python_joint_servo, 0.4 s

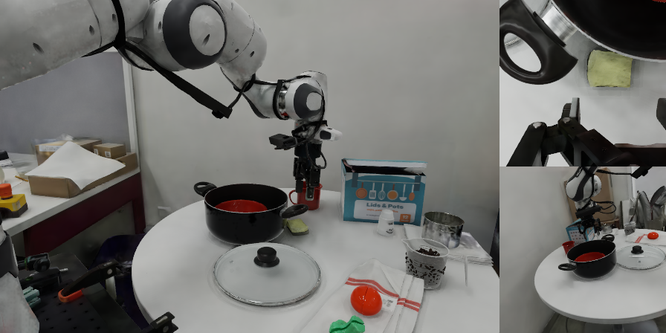R joints 4 65 -1 -56 -1 114 36, 755 43 110, -10 -2 -99, 52 85 -7, 76. Camera 13 -484 440, 68 69 -26, 71 -70 0
arm.servo_j([0.071, 1.132, -0.021, -0.972, -0.022, 1.996, 0.631])
arm.gripper.move(0.076)

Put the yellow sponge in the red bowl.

arm.servo_j([0.071, 1.178, -0.023, -0.913, -0.020, 1.989, 0.646])
